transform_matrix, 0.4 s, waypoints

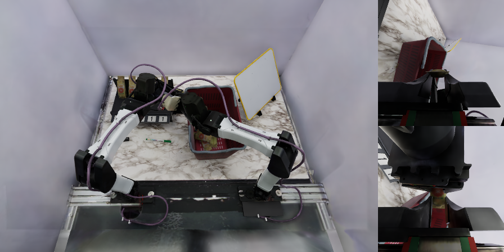R 362 51 296, 85 44 -29, 46 -35 82, 30. L 377 78 299, 71 -53 -46, 31 -34 89, 31. Camera -170 39 957, 50 -1 -87, -1 -100 0
right matrix: -0.254 0.461 0.850 0.362 0.829 -0.348 0.437 0.051 0.498 0.816 -0.294 0.296; gripper: 0.030
left matrix: 0.626 0.313 0.714 0.377 0.776 -0.344 -0.529 0.078 0.080 0.885 -0.458 0.299; gripper: 0.031

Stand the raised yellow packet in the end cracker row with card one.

right matrix: -0.241 0.468 0.850 0.352 0.846 -0.329 0.420 0.041 0.476 0.820 -0.316 0.291; gripper: 0.052
left matrix: 0.637 0.297 0.712 0.378 0.766 -0.350 -0.539 0.080 0.089 0.888 -0.450 0.302; gripper: 0.026
